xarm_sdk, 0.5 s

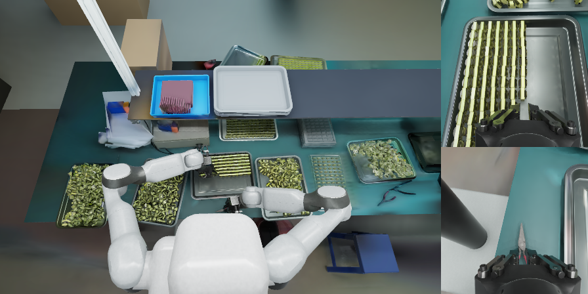R 246 -82 10, -8 41 -91, 98 19 0, 14. L 448 -39 65, 3 -42 -91, -100 -6 0, 15. Camera 67 -36 1339, 40 -2 -92, -2 -100 2
right.set_servo_cartesian([246.2, -82.1, 10.0, -179.9, -24.9, 101.1])
right.set_gripper_position(136)
left.set_servo_cartesian([447.7, -38.9, 65.4, -179.8, -25.0, -86.6])
left.set_gripper_position(147)

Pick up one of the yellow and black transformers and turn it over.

right.set_servo_cartesian([251.4, -83.4, 29.2, -179.9, -24.9, 101.1])
right.set_gripper_position(0)
left.set_servo_cartesian([447.9, -38.8, 65.4, -179.8, -25.0, -86.5])
left.set_gripper_position(145)
